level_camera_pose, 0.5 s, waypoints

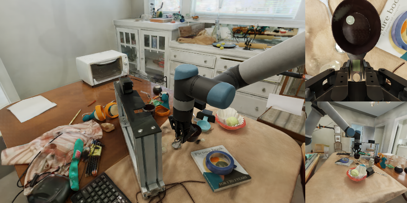R 104 492 527, 0 100 0, 65 0 -76, 20. Camera 594, -1 52 86, 100 3 0
R526623382500600500565500424020

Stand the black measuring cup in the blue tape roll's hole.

R533620366499600500580501440000
